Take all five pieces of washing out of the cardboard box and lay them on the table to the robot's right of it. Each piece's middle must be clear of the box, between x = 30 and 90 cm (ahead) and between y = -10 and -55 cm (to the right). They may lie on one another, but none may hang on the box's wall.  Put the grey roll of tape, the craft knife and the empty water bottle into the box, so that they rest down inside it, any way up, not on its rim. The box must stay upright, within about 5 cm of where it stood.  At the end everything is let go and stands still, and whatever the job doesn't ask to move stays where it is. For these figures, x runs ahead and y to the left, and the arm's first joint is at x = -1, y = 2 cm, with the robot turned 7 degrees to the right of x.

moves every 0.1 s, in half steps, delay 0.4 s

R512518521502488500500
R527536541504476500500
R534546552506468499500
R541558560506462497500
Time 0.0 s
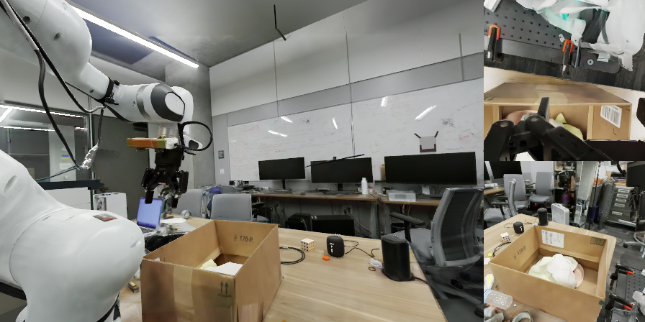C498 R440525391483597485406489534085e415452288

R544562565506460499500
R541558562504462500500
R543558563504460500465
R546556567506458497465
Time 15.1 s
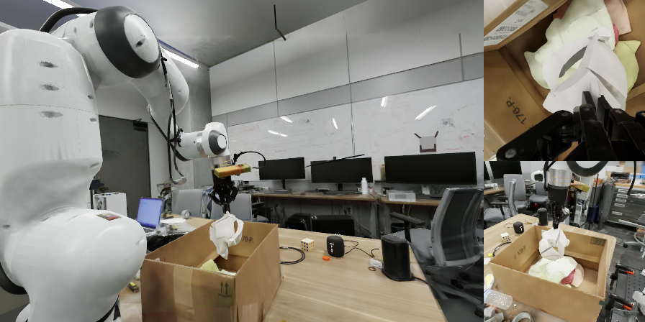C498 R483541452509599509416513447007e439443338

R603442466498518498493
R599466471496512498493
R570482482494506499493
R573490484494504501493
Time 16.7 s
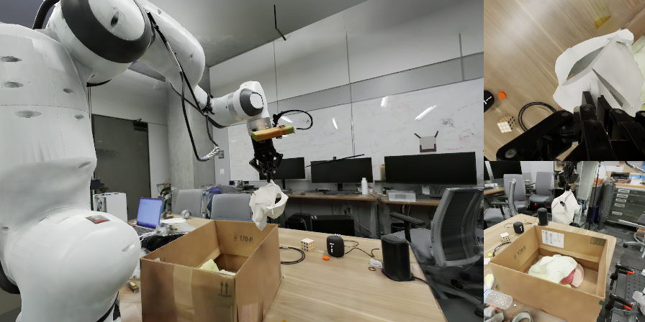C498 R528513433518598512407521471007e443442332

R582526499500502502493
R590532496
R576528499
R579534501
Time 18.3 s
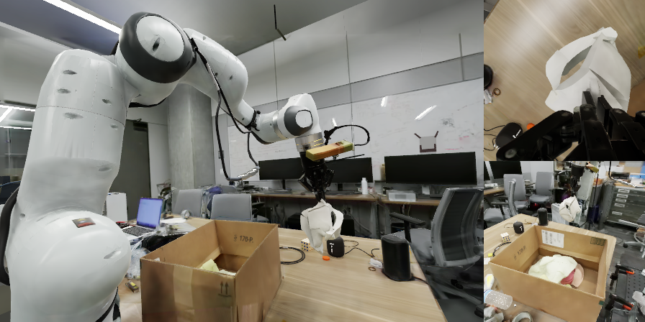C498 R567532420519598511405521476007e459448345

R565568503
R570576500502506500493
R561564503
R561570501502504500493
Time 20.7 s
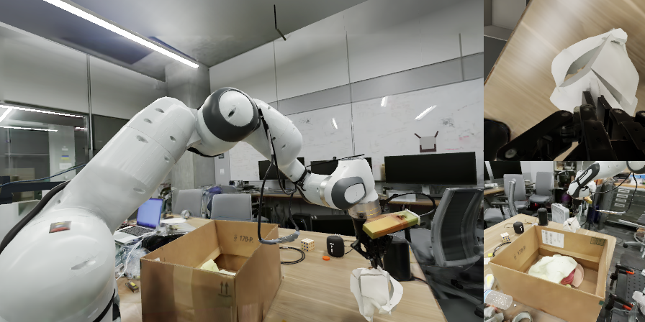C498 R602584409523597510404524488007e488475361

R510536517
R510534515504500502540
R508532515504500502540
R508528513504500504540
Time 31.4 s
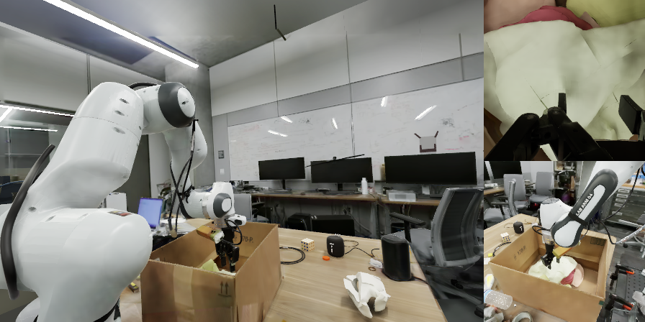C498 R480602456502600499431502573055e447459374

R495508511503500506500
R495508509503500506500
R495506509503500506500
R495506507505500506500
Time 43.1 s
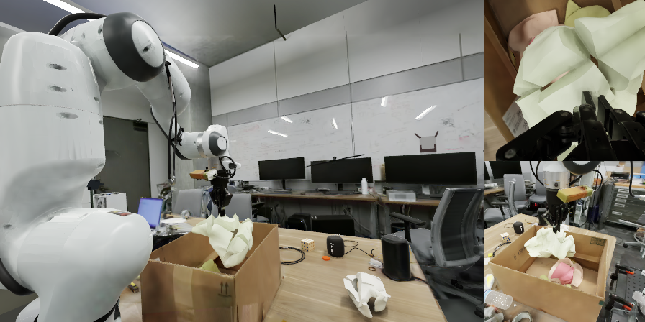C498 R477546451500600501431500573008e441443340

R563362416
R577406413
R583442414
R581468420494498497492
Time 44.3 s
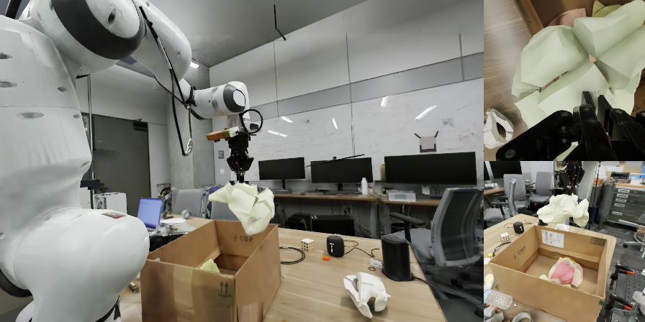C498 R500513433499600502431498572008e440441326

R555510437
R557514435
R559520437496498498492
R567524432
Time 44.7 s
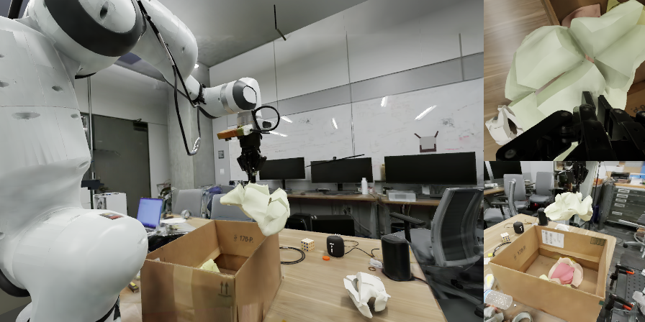C498 R510513426499600502430498571008e441442325

R556522443
R560530445
R562536447498496496492
R572542441498496496492
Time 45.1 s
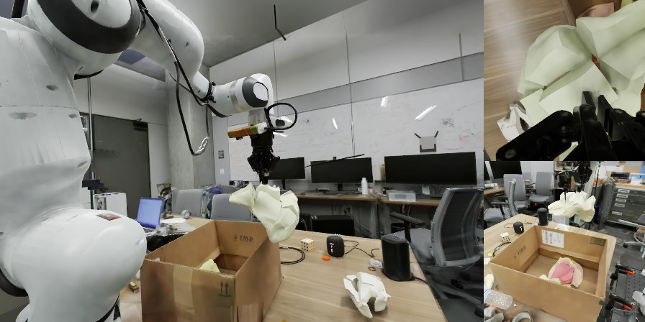C498 R519514418499600502430498571008e442442325

R559538451
R559544451
R557548451
R561556449
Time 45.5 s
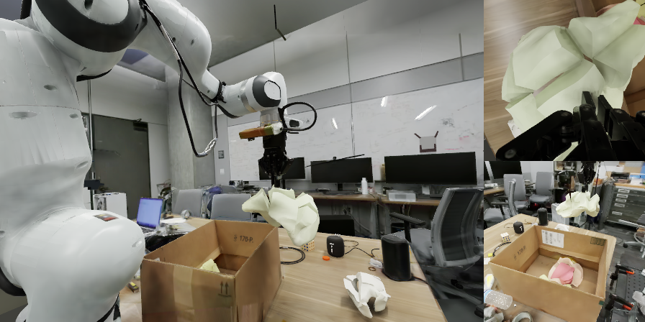C498 R528517410498600501429498570008e443442325

R549548456
R547554456
R546560459
R549568456
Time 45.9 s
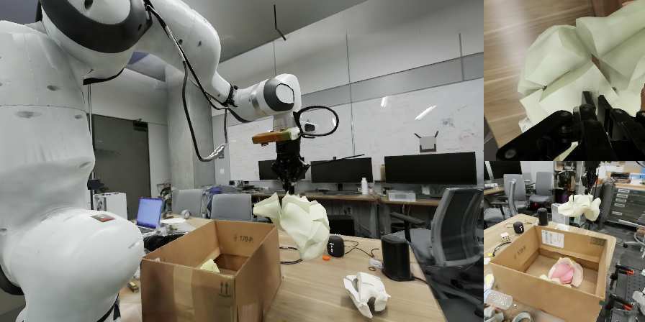C498 R537522403499600501428499570008e446442327

R538558463
R538564465500498500492
R537568468
R540576463
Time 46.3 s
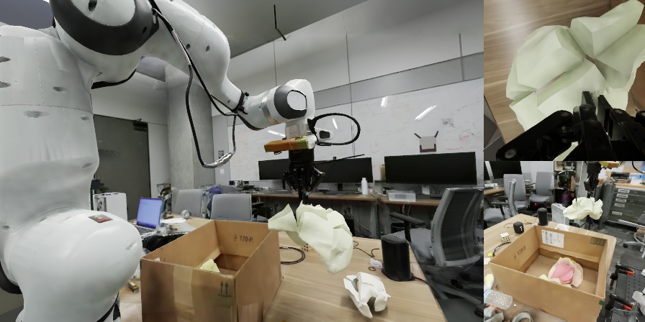C498 R545529397500600500428500570008e448443329

R533566468
R533570468
R533572468
R534580466
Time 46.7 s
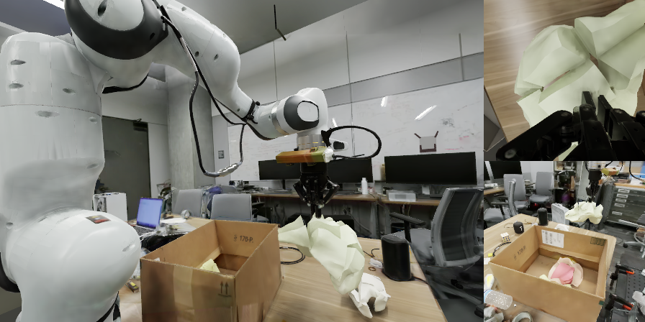C498 R551538392499600500428500569008e451444333

R527566471
R529570469
R531572468
R536578466
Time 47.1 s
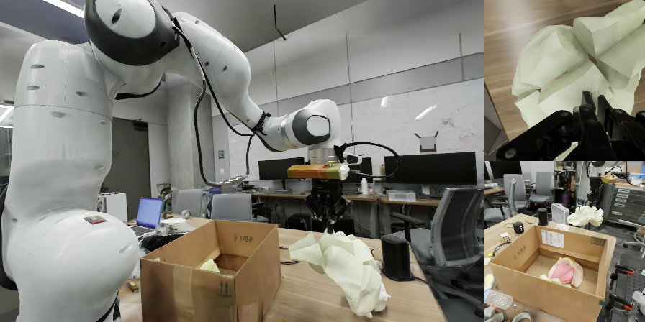C498 R557548387499600500428500569008e455445337

R529566469500498498492
R530568466
R533570468
R538576465
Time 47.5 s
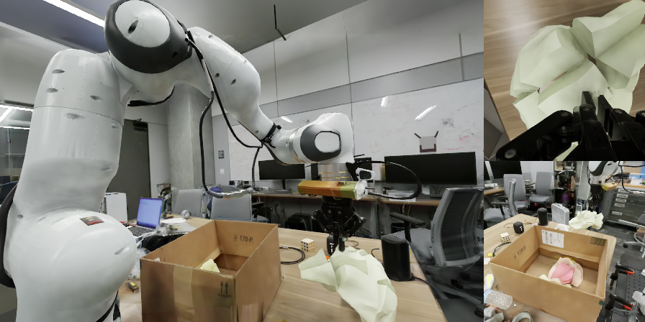C498 R562558383499600500428499569008e459447342

R533562470
R527568473
R522574477
R518580478
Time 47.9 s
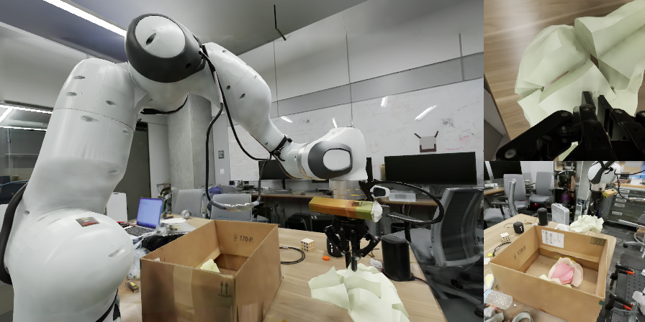C498 R567568378499600500427499568008e465451346

R514568482
R504562483
R499554488
R493546493
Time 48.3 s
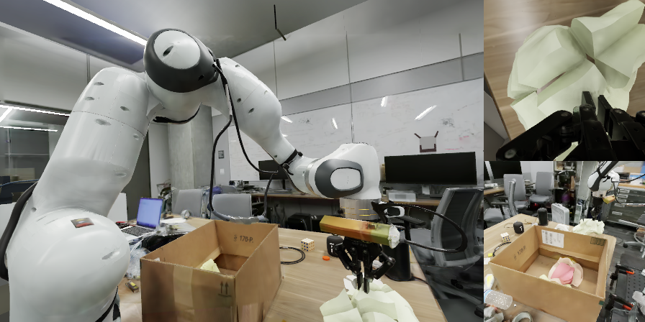C498 R570579374499600500427499569008e470455350

R491540493
R489534491
R489526491
R489522491
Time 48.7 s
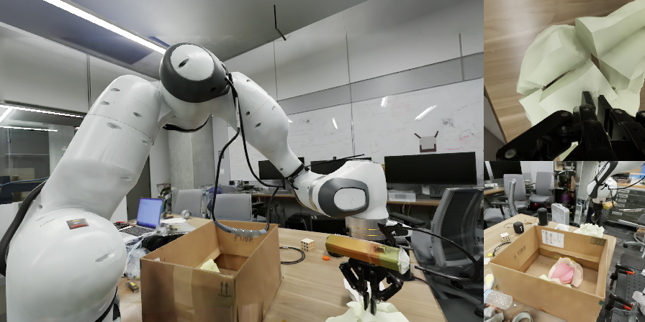C498 R571589371499600499427500568008e475459353

R487520493
R487518493
R487518493
R489516493502498498540
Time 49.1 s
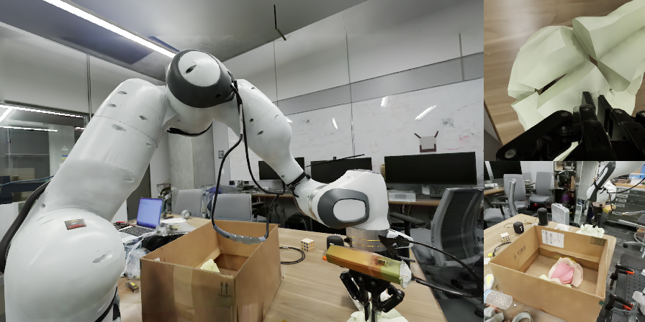C498 R571594370499600499427500568008e477461355

R489514493502500498540
R489510491500500498540
R491506491500500498540
R491502495500500498535
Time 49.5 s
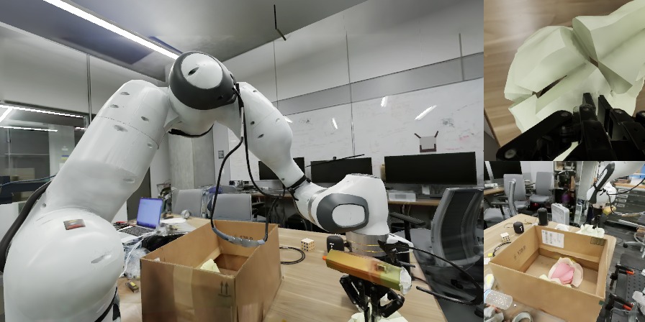C498 R570597370499600500427500568008e477461355

R492500497500500500527
R492500497500500500519
R492500497500500500510
R494498499
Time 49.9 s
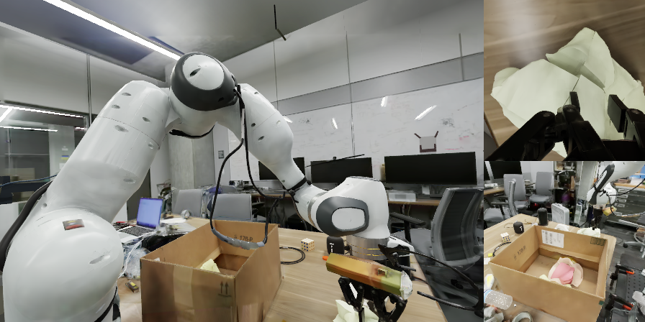C498 R570598369500600500427500568037e478462355

R494498499
R496496500
R496494500
R496494502
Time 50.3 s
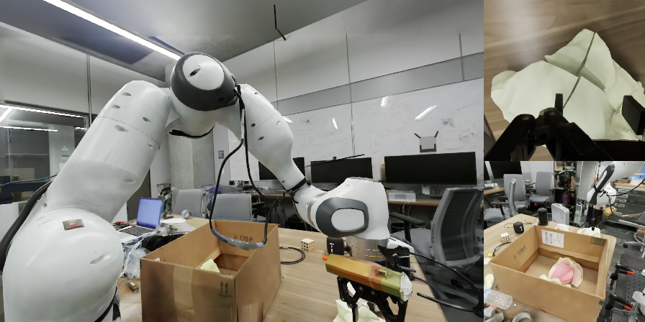C498 R570599369500600500427500568060e478462355

R498494500
R498494500
hold
hold
hold
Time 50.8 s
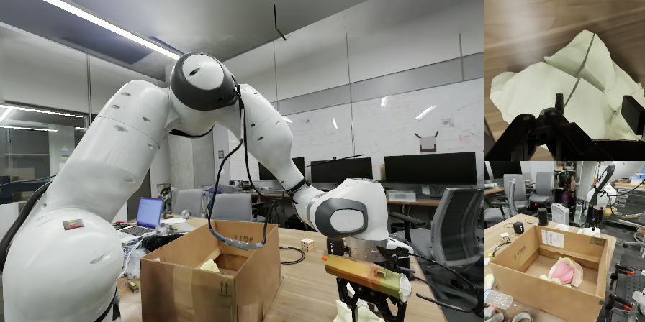C498 R569599369500600500427500568060e478462355

hold
hold
R498454500
R494404503
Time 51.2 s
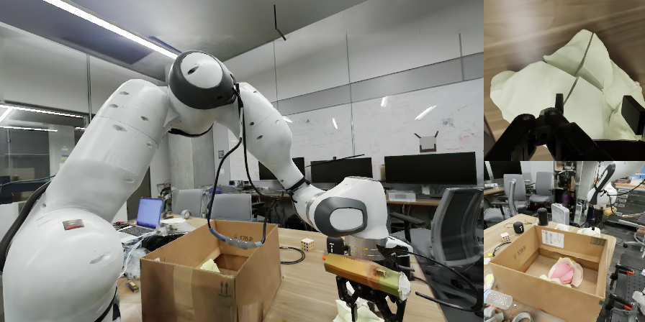C498 R569598369500600500427500568060e477461354

R467376526500488500500
R437364549500478502500
R415390562500474504500
R407420563501472506500
R408444557499474506500
R430466538498482504500
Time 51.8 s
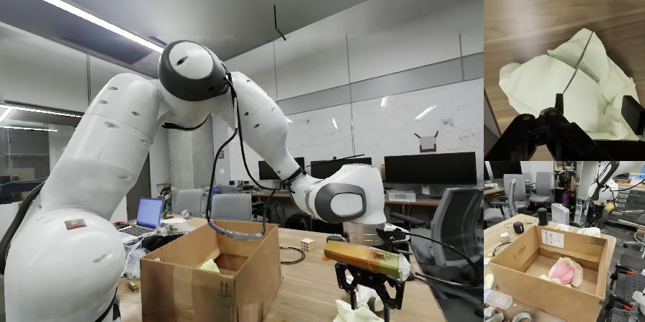C498 R569588370501600499423501564060e473457351

R434472538498482504490
R434470542498480504490
R427466549496476504492
R440470541498480502500
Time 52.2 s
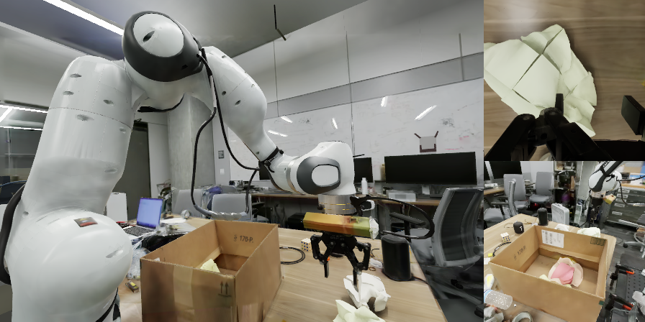C498 R557575381500600500414500551060e462449344

R437470543498480502500
R435470544498480502500
R427470549496478502500
R440474541496482502500
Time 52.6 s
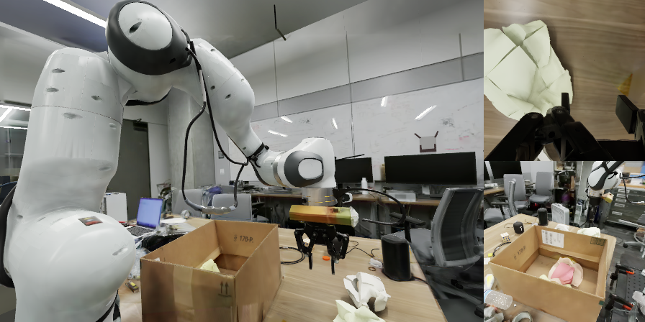C498 R548571387499600499408499540049e457447341

R437476543496482502500
R437476545496484500500
R429476550496482500500
R440480541496486500500
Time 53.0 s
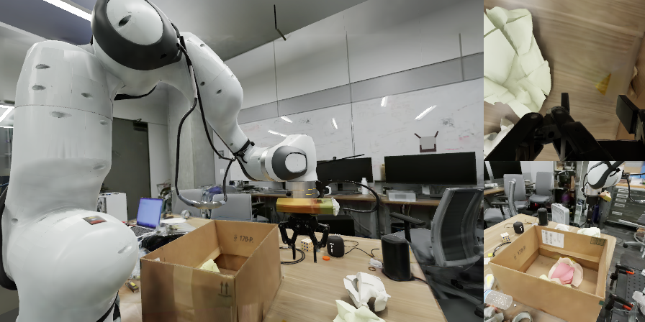C498 R539567395499600499404499528050e453445338

R437482543496486500500
R437484543496484500500
R429484550496482500500
R440486541496486500500
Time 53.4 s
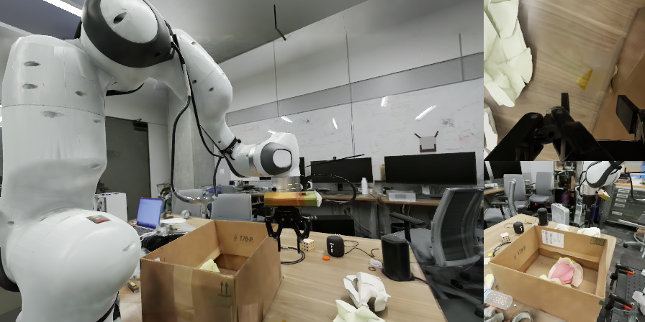C498 R530564403499600498401500516050e450444336

R439488543496486500500
R437488545496484500500
R431488552494482501500
R442490543494486501500
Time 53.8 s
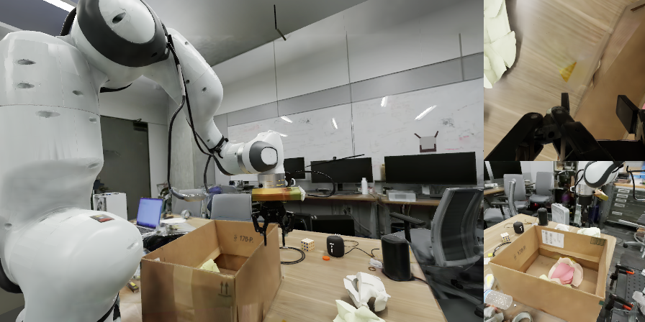C498 R521562410500600497400500505050e447443335

R443496545494486501500
R443500549494484501500
R436504556494482499500
R449504548494484499500
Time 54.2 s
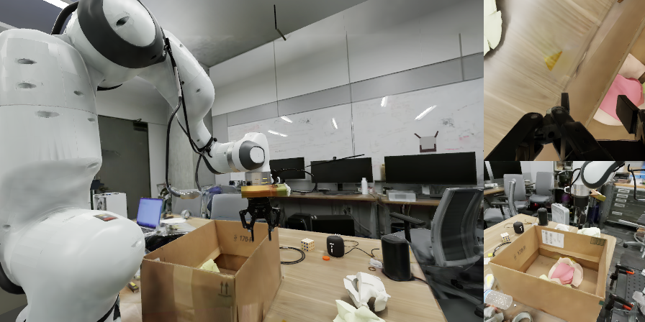C498 R511560418501600497400501494050e445443335

R449518550494486499500
R454532552494486501500
R451546560494484501500
R462544555496488500500
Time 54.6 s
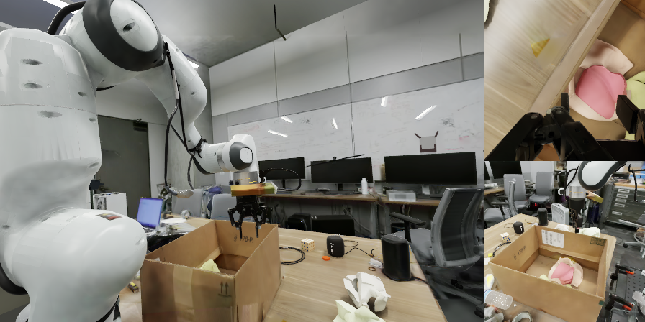C498 R501560425502600496401501484050e444443336

R468556558498492498500
R472568558
R473578560
R478570553
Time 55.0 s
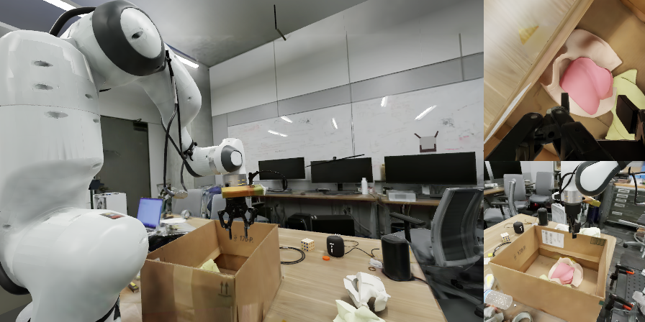C498 R492563430502600495403501474050e443443339

R481578548498506500500
R485586546498508502500
R487592546498508502500
R491582541498508502500
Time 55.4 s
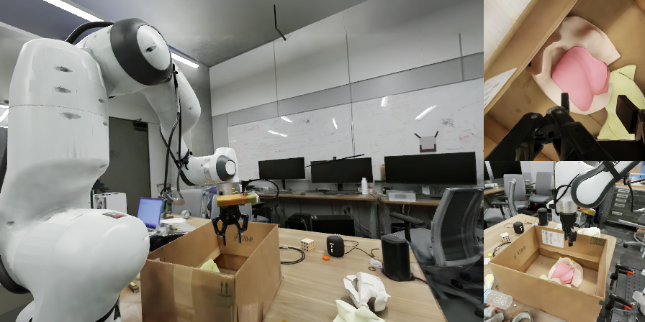C498 R486571436504600495405502469050e444445345

R492578539500508502500
R496570537500508502500
R498564534500508502500
R498556532500508502500
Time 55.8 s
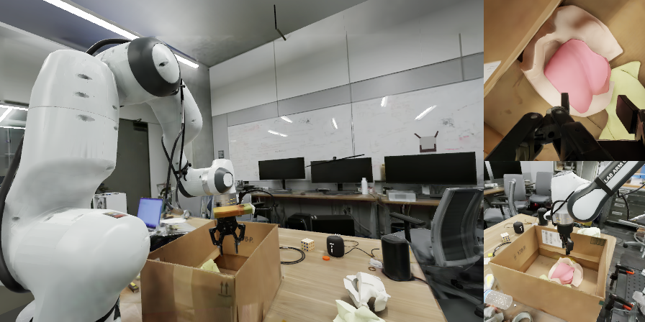C498 R483581439504600494405502469050e445447353

R497550530500510502500
R499542528500510502500
R499538526500508502500
R499534526500508500500
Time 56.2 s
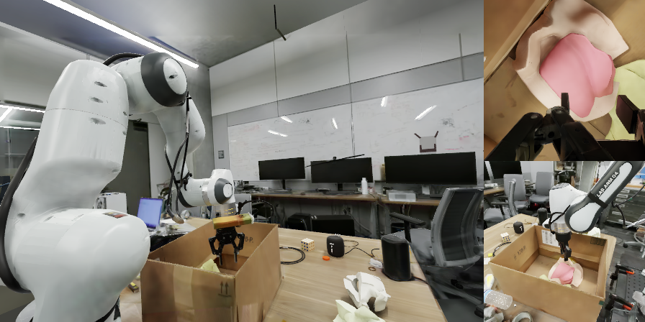C498 R482590441504600494405502469050e447450359

R499534526500508500500
R499534524500508502500
R501532524500508502500
R503526522500508502500
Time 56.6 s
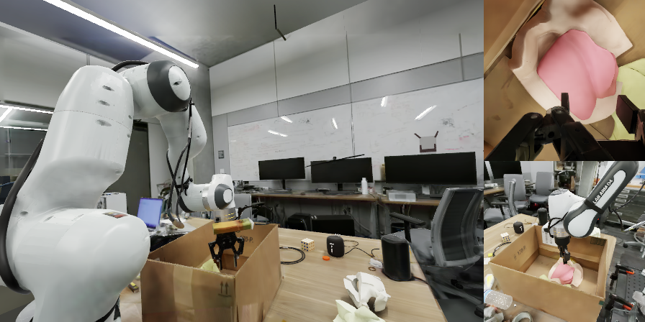C498 R481594442504600494405502469050e447452363

R503522522500508502500
R502518520500508502500
R502516520500508500500
R502516520500508500500
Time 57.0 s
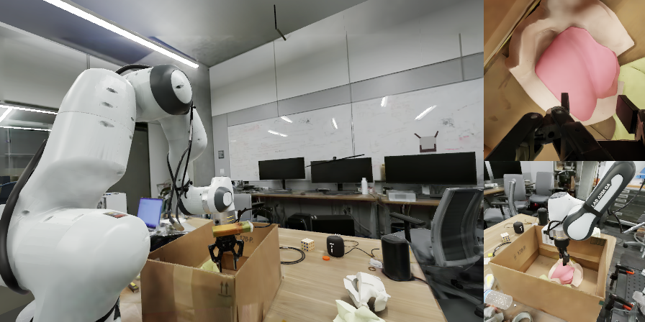C498 R481597443504600494405502469050e448453365

R502516520498508500500
R502514518498506502500
R503512512
R503508506
